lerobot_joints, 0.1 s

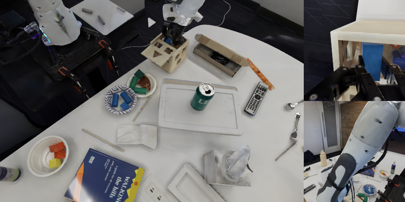R joints 71 44 -23 -120 42 139 101, 316 361 106, -29 -6 -96, 96 2 -29, 30. Camera 693 -178 728, -30 34 -89, 74 68 1
{"j1.pos": 71.3, "j2.pos": 43.5, "j3.pos": -23.3, "j4.pos": -120.3, "j5.pos": 42.4, "j6.pos": 138.5, "j7.pos": 101.2, "grip.pos": 34}

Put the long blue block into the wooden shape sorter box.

{"j1.pos": 69.8, "j2.pos": 44.0, "j3.pos": -21.5, "j4.pos": -120.0, "j5.pos": 45.1, "j6.pos": 140.6, "j7.pos": 98.3, "grip.pos": 51}
